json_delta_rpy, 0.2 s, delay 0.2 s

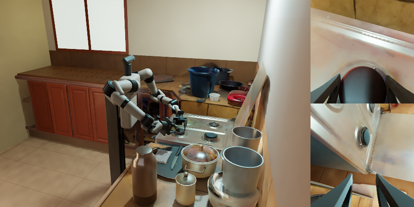R 453 -313 150, 60 69 -42, 40 20 90, 32. L 460 -81 33, 21 -83 -51, -97 -25 1, 60. Base. Camera 657 -1641 807, -23 91 -34, 97 24 0

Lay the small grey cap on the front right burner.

{"right": {"grip": 0.36}, "left": {"position": {"x": 0.2, "y": 3.0, "z": -6.8}, "rotation": {"roll": 0.6, "pitch": 0.5, "yaw": 0.3}, "grip": 0.88}}
